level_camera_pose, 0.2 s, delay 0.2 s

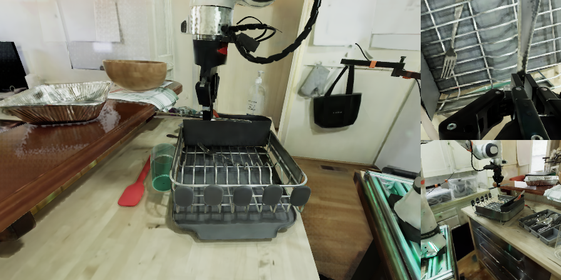R 0 162 472, 0 100 0, -23 0 -97, 11. Camera 397, 2 44 90, 100 -3 0
R500541368500600500477500403011

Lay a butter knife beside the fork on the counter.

R495543352500600500477500403000
